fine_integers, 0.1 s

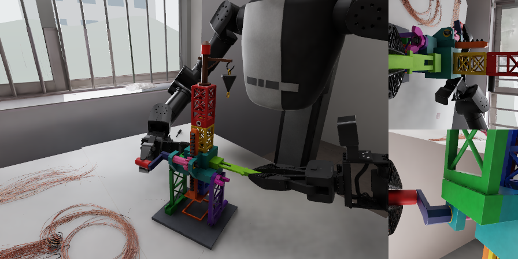R 505 -48 180, 59 78 22, -25 -9 97, 20. L 313 156 175, 35 -91 -24, -93 -35 0, 18. Camera 712 435 479, -57 -73 -38, -79 61 1
50537,-4753,17989,4109,16038,19135,1970,31299,15645,17504,16784,-11628,13172,1790

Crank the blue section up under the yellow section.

49456,-5063,15607,4135,16108,19089,698,31294,15639,17466,16813,-11619,13156,264
